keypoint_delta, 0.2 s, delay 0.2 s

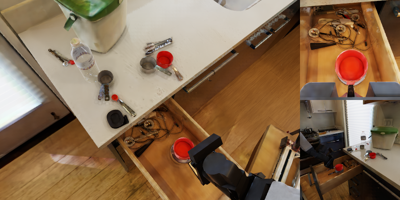R 163 666 98, -37 73 57, 84 0 55, 12. Camera 615, 1 89 45, 100 -1 0

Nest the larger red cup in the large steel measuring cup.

R504508494511499509492500495
